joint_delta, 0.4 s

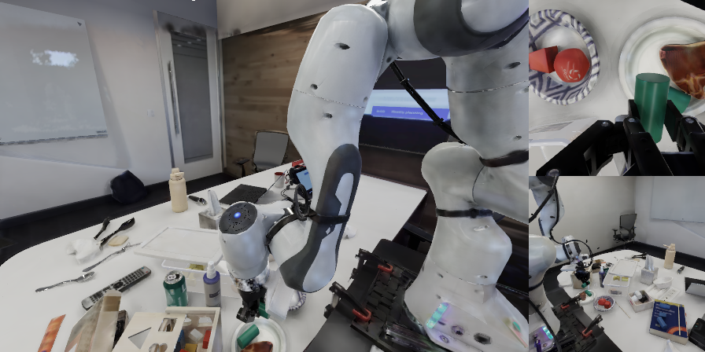R joints 56 30 -16 -140 -23 161 46, 353 244 130, 8 -28 -96, -27 92 -29, 29. Camera 78 553 654, 62 -71 -34, -75 -67 3

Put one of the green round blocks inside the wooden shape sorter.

R513444524549485414399472
